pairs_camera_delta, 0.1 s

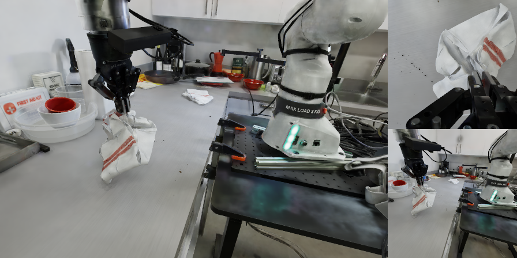R -169 -51 451, -1 84 54, -47 47 -75, 9. Camera 373, 7 -89 -45

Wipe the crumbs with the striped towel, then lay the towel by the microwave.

position x=-2 y=+0 z=-1 rotation rx=-0.2 ry=-0.3 rz=+0.3 grip=-9
